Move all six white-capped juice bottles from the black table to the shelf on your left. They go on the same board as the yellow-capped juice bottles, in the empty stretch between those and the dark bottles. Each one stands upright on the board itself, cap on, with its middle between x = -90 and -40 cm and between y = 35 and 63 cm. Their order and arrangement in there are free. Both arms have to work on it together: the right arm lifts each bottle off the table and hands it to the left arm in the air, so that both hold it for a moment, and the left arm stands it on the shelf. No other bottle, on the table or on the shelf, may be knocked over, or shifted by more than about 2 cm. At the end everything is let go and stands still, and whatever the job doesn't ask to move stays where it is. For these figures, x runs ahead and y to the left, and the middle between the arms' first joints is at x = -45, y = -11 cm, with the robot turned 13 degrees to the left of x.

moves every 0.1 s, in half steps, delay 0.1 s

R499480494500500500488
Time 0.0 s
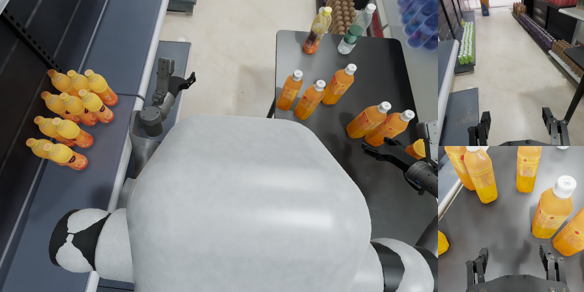C568 R627675328478560577596501527073e600653210 L473677397528525593596499472072e444671256

R501458486500498500488
R470446478504486501493
R438444474508476501500e518462459
R407468476512466502500e515460454
R390498477510458502500
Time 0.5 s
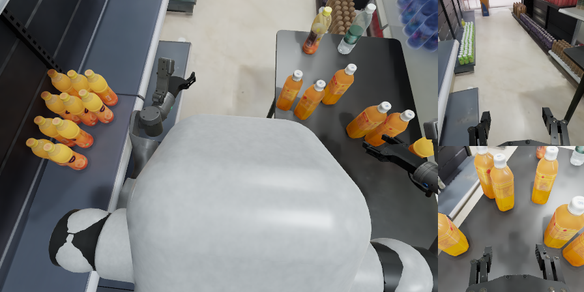C568 R617664324466555577592501539061e602649206 L473677397528525593596499472072e444671256

R379508481509456506500
R379504485509458506500e517476485
R387502485509462508500e529468487
R397508483507464507500
R427506488505472505500
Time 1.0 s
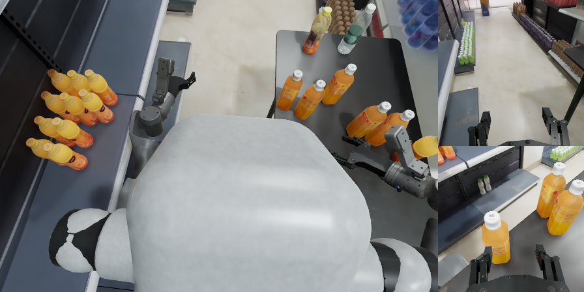C568 R587664319437545564571500570061e606643201 L473677397528525593596499472072e444671256

R448500494503480505500e534474504
R476500498502492502500e529474499
R493508495
hold
hold
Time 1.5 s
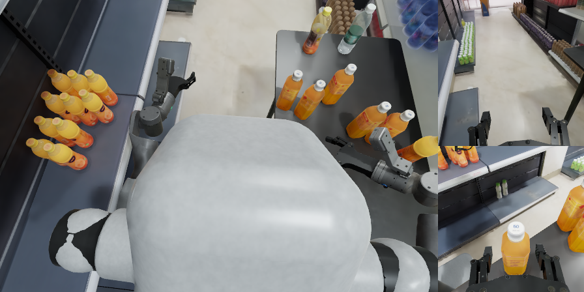C568 R578664318429542557563500578061e610640202 L473677397528525593596499472072e444671256

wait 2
R487514516
R476528532
R464532540e522504533
R460534541e522508537
R461530531
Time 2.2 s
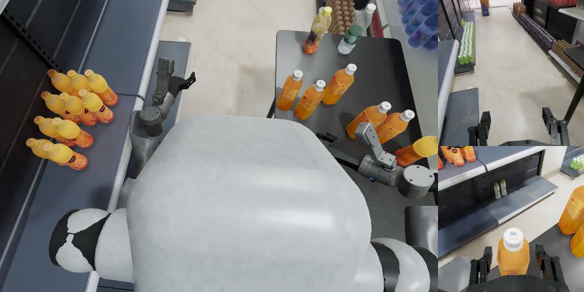C568 R573670324430542557563500577061e612641206 L473677397528525593596499472072e444671256

R466522528
R483510517500498500460
R495500505500498500460
R502498502500500500460
R502498500500500500469
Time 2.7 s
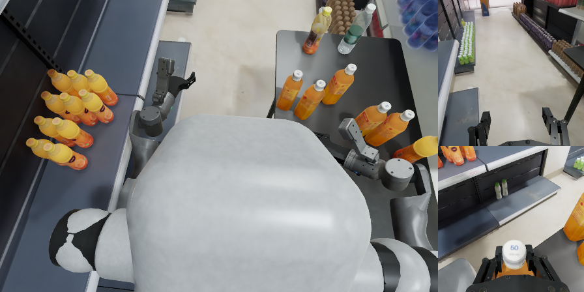C568 R567674328429543556563500578032e613643211 L473677397528525593596499472072e444671256

R502498500500500500469
R500500500500500500469
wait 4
R500474502 L501502482500504500500
R500450502 L505504462500508500500
R477430526 L504506436500512500500
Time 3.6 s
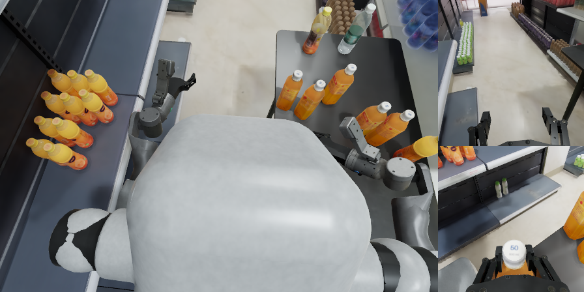C568 R568671328430543556563502578032e614643213 L473677395530525592595500470072e443670253

R454430550504496499490 L507508420502516500500
R428450578506492501490 L506512403502520500500
R415474596506492501490 L508514394500522500500
R403486594504492501490 L507514389500520502500
R395482590504492501490 L506512391500520500500
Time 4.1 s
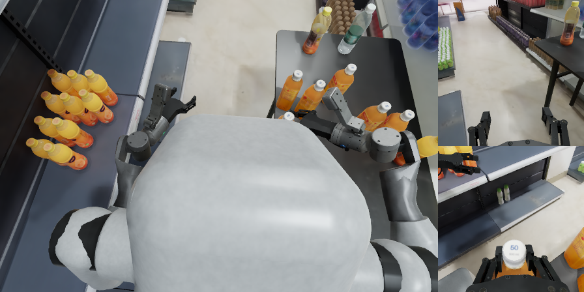C568 R553663344428544554560502580032e617648231 L476679372545524586589500454072e435666235

R384482576504492501490 L506512403500520500500
R378482564506492501490 L504512415500516502500
R371484547506492503490 L504508438500512500500
R369484538504492503490 L504506456498508500500
R365484527504492503490 L500502478
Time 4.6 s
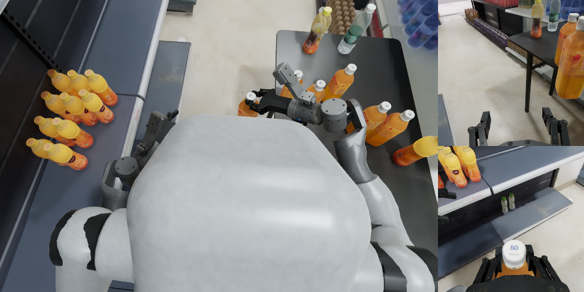C568 R523663360425544550556501583032e605656256 L478681351557523579581501441072e428657218

R364484521504492503490 L500500492
R371486512502492502490 L500498500
R380486510502494502490
R411486510504496503490e435506530
R436488504
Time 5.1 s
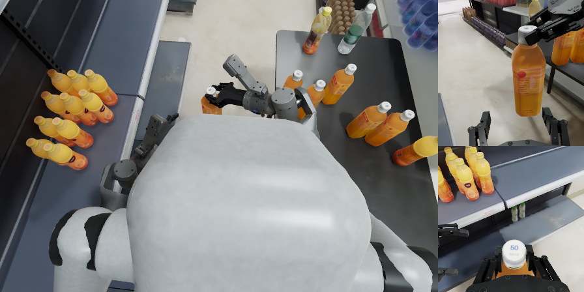C568 R493662365423544546552501586032e587660270 L478681349558524578580501441072e428656216

R469490504
R487490502
R497490504
R497490504
R497490504
R498488502
R498490502
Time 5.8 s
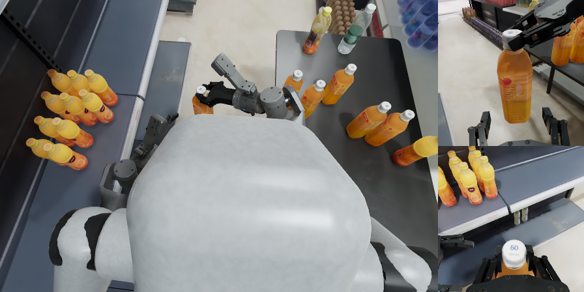C568 R487662365422543546551501586032e582661272 L478681349558524578580501441072e427656216

R498492502
R498496502
hold
hold
hold
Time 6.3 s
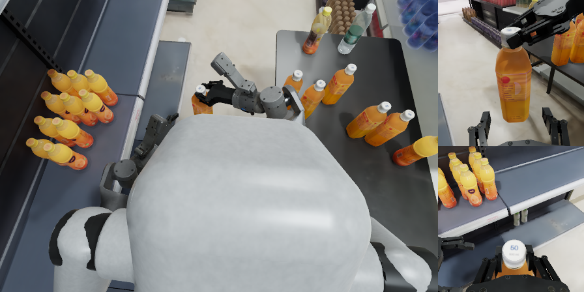C568 R487661365422542546551500586032e582661272 L478681349558524578580501441072e428656217

L511504516
L525508531
L540512548
L546512558
L544506557
L539504550
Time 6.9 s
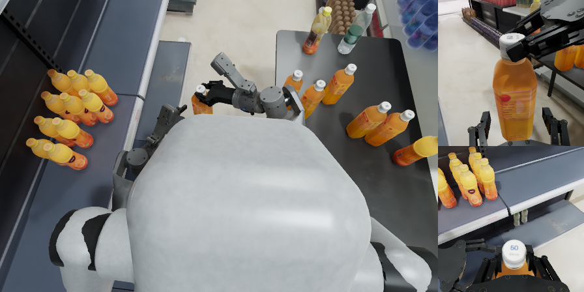C568 R487661365422542546551500586032e582661272 L486683359558524578580500441072e430662227

L533502541
L526502533
L515502519500500500460
L505502505500500500460
L502504500500500502460
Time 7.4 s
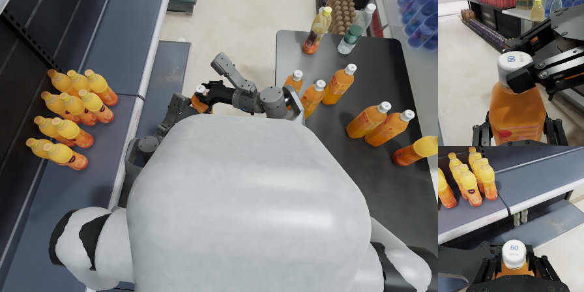C568 R487661365422542546551500586032e582661272 L492683368558523578580500440060e434666236

L500504500500500502460
L500504500500500502460
L500504500
L500504500
L500504498
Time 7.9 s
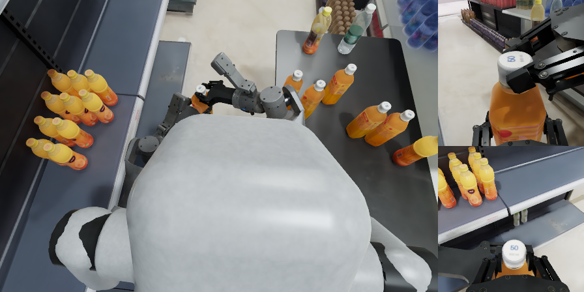C568 R487661365422542546551500586032e582660272 L492683368558523578580500440060e434667236

L500504498
hold
R500498498500498500530
R500498498500498500530
R502502500500500498524
R504512499496500497506 L501486504
R502510498 L501486504
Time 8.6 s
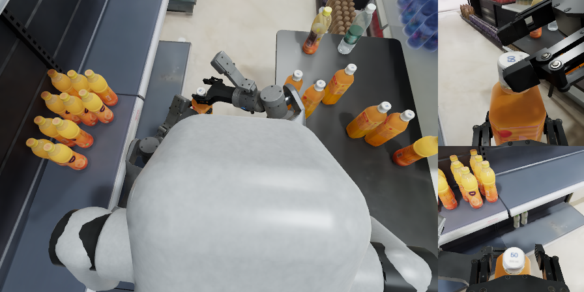C568 R486660365421541546550500586059e582660273 L492685367558525578580500440060e434666236

R502506500 L502488502
R500504500 L500492502
R516496491 L500496502
R530486481
R557476476 L480502486500490500490
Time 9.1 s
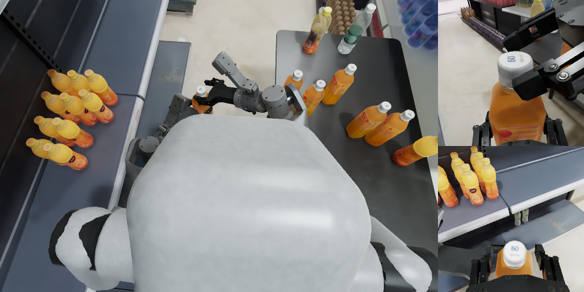C568 R488660364422543545550500587060e584660272 L492684367558524578580501440060e434666234

R574474473500502500500 L459506472500478500490
R596484486502506500500 L432516449500466500490
R605490491502506500500 L413520433498458500490
R611502503500508500500 L403526421496452499490
R610506511500508500500 L400526418498450500490
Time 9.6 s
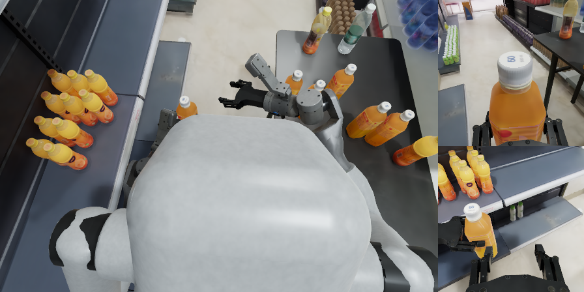C568 R510655360423542548552500585060e598658263 L476685357534523591594501465060e439660217

R612510513498508500500 L400526416498450500490e521434410
R613512513498508498500 L400526414496450499490e509434429
R613512513500510498500 L409526410496452499490
R613512513500510500500e529486467 L407528409496450499490
R613512513500508500500 L406528405498450500490e516450460
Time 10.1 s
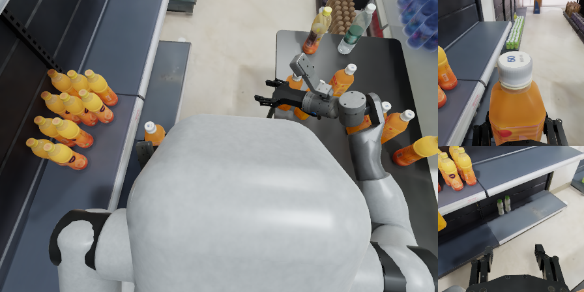C568 R538657363426542552558500582060e610654255 L447690337488523597599500512060e448645197

R615510514500508500500 L406528403498452500490e500456469
R613510513498508500500 L413532400496454499490
R613512513498510500500 L411530398496452499490
R613510513500510500500 L412530396496452499490e507476485
R614512511500508500500 L412528394496454501490e490482490
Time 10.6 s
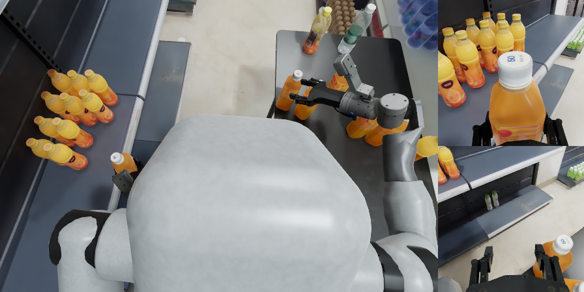C568 R567659366429542557563500578060e617649250 L421695311445523581583500556060e455635190

R613510513498508500500 L422528398496458501490
R613508515498510500500 L418528393498456500490
R601504513502508500500 L420526395498456500490e493494497
R590504511502506500500 L425522402496460501490e476500499
R565502510e521472506 L449516435496474501490
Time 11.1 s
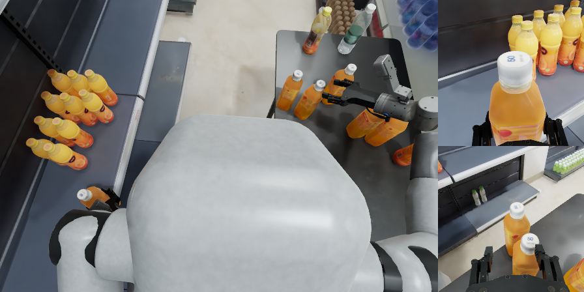C568 R594662368433542561567500574060e622643250 L399701284417524551552499585060e455633188

R545498509500504500500e522472504 L462512452498482502490
R524504502 L481506474498492502490e475500501
R508502501 L494504489e473500501
hold
L502504498
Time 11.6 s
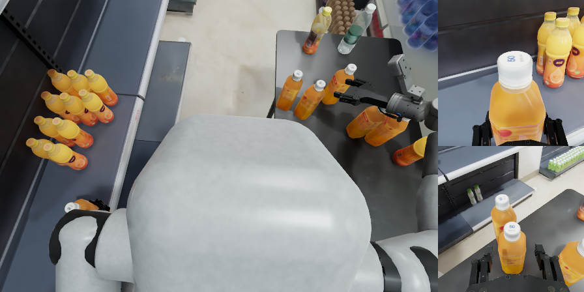C568 R601662369434543562569500573060e625639251 L392703276412523541542500591060e452633188

hold
hold
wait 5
L474500497
L450500495
L412496490502502502490e411480506
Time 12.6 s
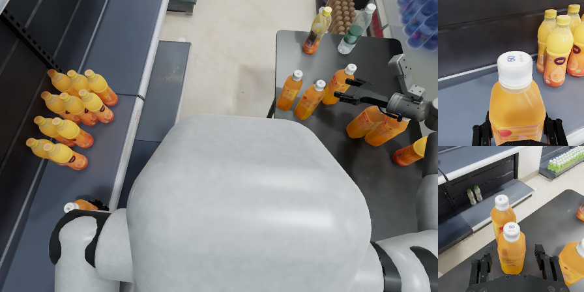C568 R602662370434542562569500573060e625639251 L390704275412524541543501590060e448632189

L388496489e395472509
L374494490500504502490
L370494490500504502490
L368494487
L371496484e461492515
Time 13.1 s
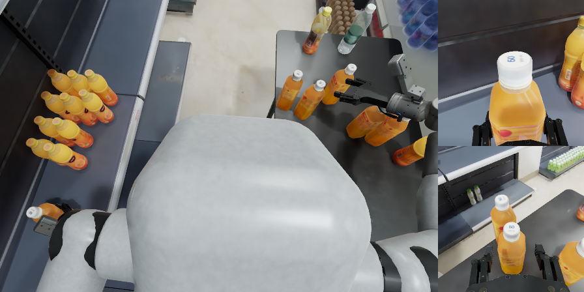C568 R602662370434542562569500573060e625639251 L361704272413525544545500589060e428626191

L381506482500496502490e477510516
L388514477500490502490
L427526486502492502490
L458532494502494502490
L484530497
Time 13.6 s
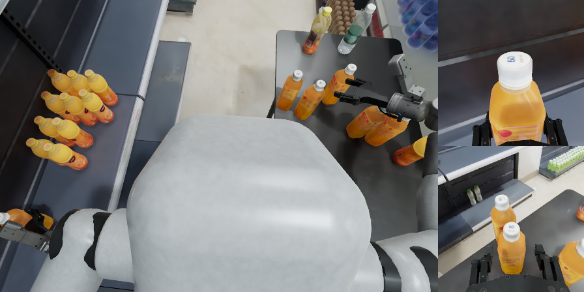C568 R602662370434542562569500573060e625639251 L337709268412524540542502591060e421629196

L494520499
L498510500
L500508498
L502508498
L502508498
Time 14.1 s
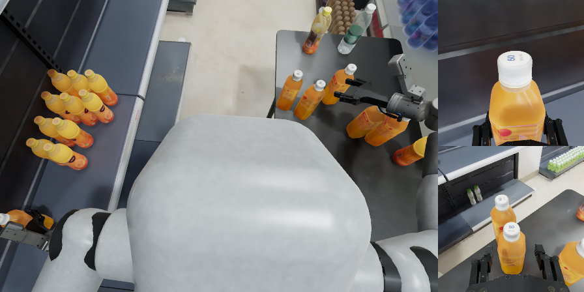C568 R602662370434542562569500573060e624640252 L335711268411522540541501591060e421632198

L502508498
L502508498
L502508498
L502506498
L502506498
L502508498
L502506498
L502506498
L502506498
R483516513 L502506498500500498514
R468532529 L502506498500500498512
R454540536 L502506498500500498510
R451540542
R458534537 L523492488
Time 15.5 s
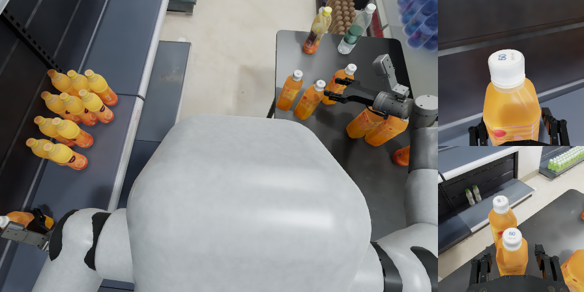C568 R595669376435543563569500572060e621642256 L335712268411523540541501591071e421632198

R466526530 L545486480
R483512517500500500460e498498512 L571480469
R493502505500500500460e506492501 L586474463
R504500499500500498460 L571480467
R502500498500500500470 L551486477
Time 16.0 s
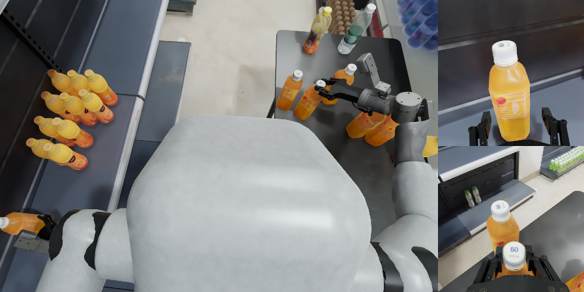C568 R589673381434542562569500572031e619644261 L350708262411523540541500591071e428627192

R502500500500500500470 L527490489e529494487
R502500500500500500470 L509496496e520502494
L498494500
L497494504
L499494504
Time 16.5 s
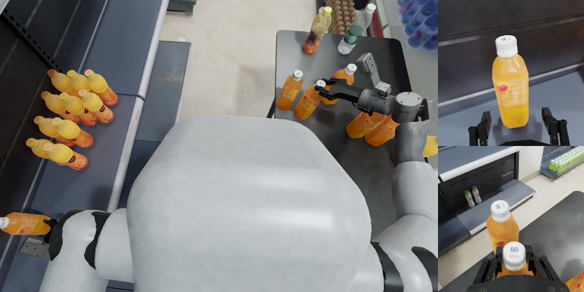C568 R589673381434542562569500572031e619644261 L355708259411524539541500591071e433625189

L500496502
L498498500
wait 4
R500480498 L517494519500510500500
R500458498 L535488539500520500500
R494434478 L564484569500534500500
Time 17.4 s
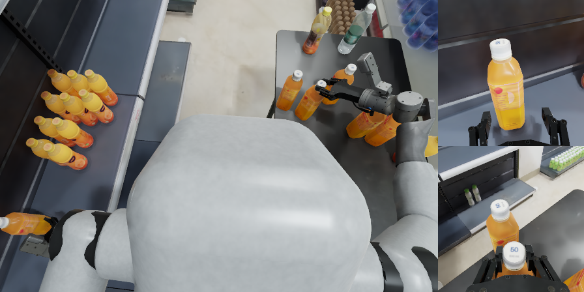C568 R590672380435543562569501572031e620643259 L357706262413523544545500589071e432624188

R490420457504496501490 L581480587500544500500
R477450426502494500490 L590478594500548498500e495478495
R463482403502492500490 L594476597498550500500e494482497
R425502421500490500490 L594474595500548500500
R397500452500492500490 L596474595500548498500
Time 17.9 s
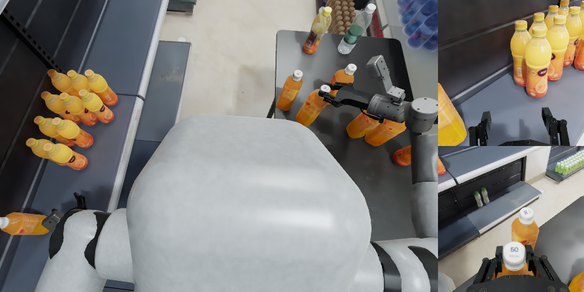C568 R584661365432543560566500575031e624641247 L378700286438523575577501563071e430619188

R378492477502490502490 L603476591500550498500
R376492487502490502490 L607474589500550500500e476496510
R376490497502492500490 L608476584498548500500e482504511
R375486503504492501490 L604472583502544500500
R373486506504490503490 L611472582502544500500
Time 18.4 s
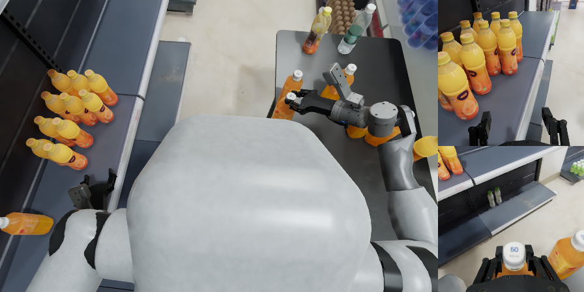C568 R556663360430544556562501578031e619647246 L406694309477524594597501524071e422618191

R373486506502490502490 L617474579500544498500
R374484509504490503490 L620474574500544498500
R374482509504490503490e437536551 L623474570502544498500e469534535
R375484507502492502490e431534550 L626474567502544498500e472542541
R372482508503492505490 L622472566502540500500
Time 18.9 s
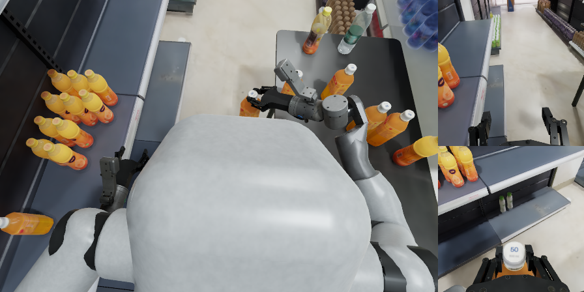C568 R525663363426544551557500582031e606655258 L437689328516524596599501484071e411623201

R374486509504492503490 L624472566502542500500
R377488507502492502490 L626470565502542498500
R387486505502492502490 L619472561502538498500
R397486505502492502490 L613472558502538498500
R424486506502494502490 L581480544500528498500
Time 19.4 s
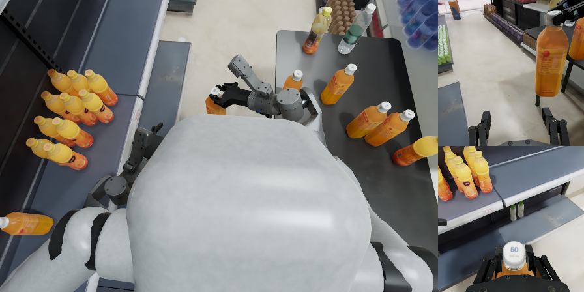C568 R496662365423544546552501586031e590659270 L468683344549524584586501449071e402635218

R444486504 L555486533500518498500
R473490503 L528496515500508498500
R488490500 L509498506
R496490499
R496488499
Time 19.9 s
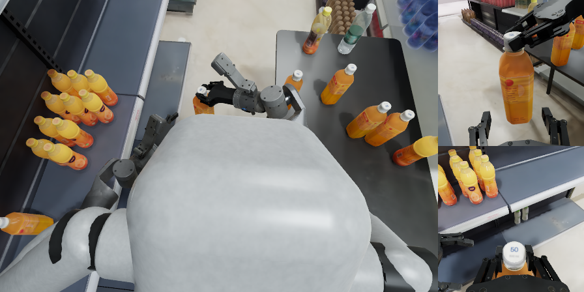C568 R487662365422544545550501586031e584659274 L478681349558523578580501440071e401641229

R496488499
R496488499
R496490501
R498492502
R500494500
R500496500
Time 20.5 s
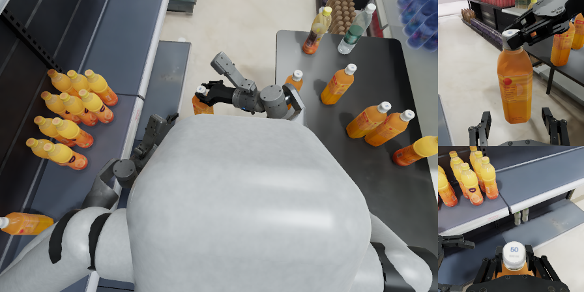C568 R487661365422543545550500587031e584659274 L478681349558523578580501440071e401641229

hold
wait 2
L513504515
L527508530
L540510548
L548512558502498502500
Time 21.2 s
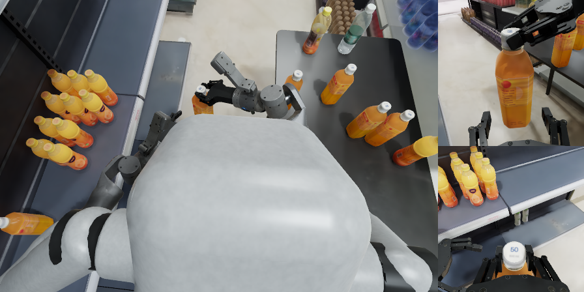C568 R487661365422543545550500587031e584659274 L482683353558524578580500440071e403645233

L544504557
L541496551
L530496544
L525496537
L512498521502500500460
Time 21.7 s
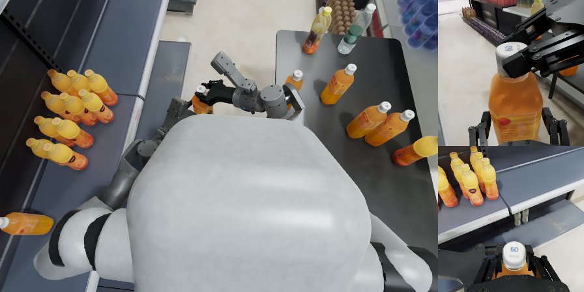C568 R487661365422543545550500587031e584659274 L492684366557524578581500441071e411656244

L503498507502500500460
L500500500500500502460
L500500500500500502460
L500500500502500500460
hold
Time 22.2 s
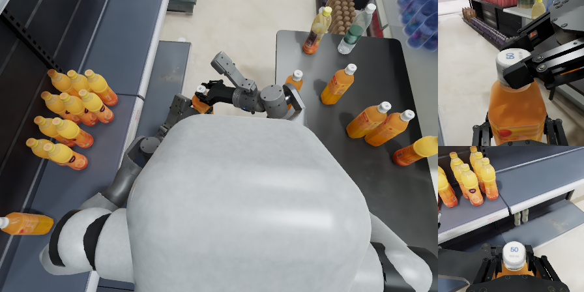C568 R487661365422543545550500587031e584659274 L493684367557523579581500441060e412657246

hold
hold
hold
R500502500500500500531
R500502500500500500531
R500502500500500500525
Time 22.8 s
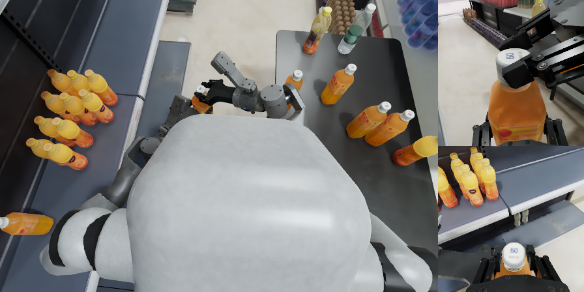C568 R487660365421542545550500587045e584659274 L492685367557524579581501441060e412657246

R500508498498500500507 L502490502
R500508498 L502490502
R500506498 L500492502
R500506498 L500494502
R514496490 L500496502
